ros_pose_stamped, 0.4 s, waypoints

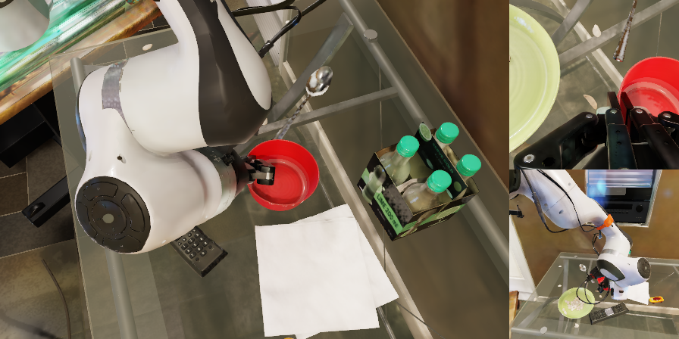R 568 79 55, -14 64 -75, 89 42 19, 6. Camera 778 -156 631, -30 36 -89, 74 67 2
pose: {position: {x: 0.5682, y: 0.0790, z: 0.0552}, orientation: {x: -0.471, y: -0.809, z: -0.258, w: 0.238}}
gripper: {position: 0.0060}

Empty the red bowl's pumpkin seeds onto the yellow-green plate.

pose: {position: {x: 0.5779, y: 0.0970, z: 0.0422}, orientation: {x: -0.455, y: -0.799, z: -0.293, w: 0.262}}
gripper: {position: 0.0002}
